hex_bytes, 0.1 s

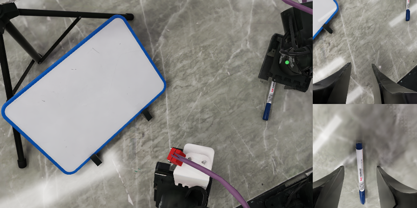R 285 736 274, 11 94 31, 95 0 -32, 54. L 52 609 49, 21 52 83, 98 -8 -20, 37. Camera 755, 0 96 28, 100 0 0

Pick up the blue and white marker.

7EA8018078127ED7CA644800800800800800800949
